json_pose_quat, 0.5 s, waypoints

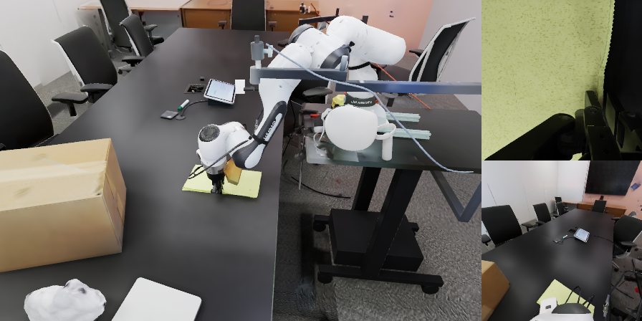R 536 369 27, 0 -29 -96, 4 96 -28, 7. Camera 286 1304 877, 14 -80 -59, -99 -17 -1
{"arm": {"position": [0.536, 0.369, 0.027], "rotation": [0.005, 0.020, 0.989, -0.144], "gripper": 0.007}}

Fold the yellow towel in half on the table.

{"arm": {"position": [0.533, 0.373, 0.028], "rotation": [-0.003, 0.029, 0.989, -0.145], "gripper": 0.000}}
